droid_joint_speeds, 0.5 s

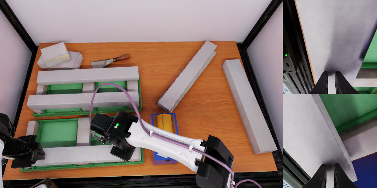R joints 65 115 99 -75 0 -1, 162 38 111, -1 -2 -100, 91 -42 0, 9. L joints 32 68 49 -80 12 -61, 135 347 112, -1 -25 -97, 100 6 -2, 8. Camera -6 1 870, 47 -2 -88, 0 -100 2

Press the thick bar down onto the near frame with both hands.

[0.00, -0.21, 0.05, 0.00, 0.00, 0.00, 0.92, 0.00, -0.08, 0.05, -0.04, 0.05, 0.01, 0.92]
